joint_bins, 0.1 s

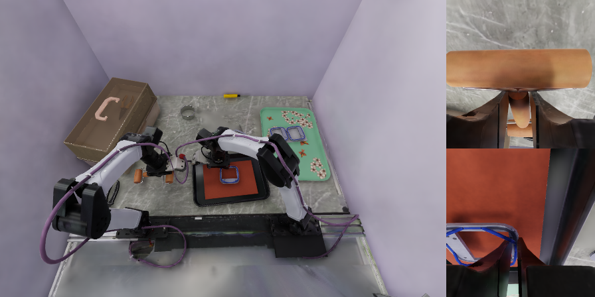R joints 50 124 92 -59 0 -42, 265 -30 32, 0 0 -100, 100 3 0, 9. L joints -13 78 52 -61 14 75, 216 250 91, 0 -26 -97, -100 -4 0, 23. Camera -120 9 862, 50 -3 -86, -2 -100 2

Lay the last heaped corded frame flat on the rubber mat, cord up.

128 128 128 128 128 128 0 128 128 128 128 128 128 0
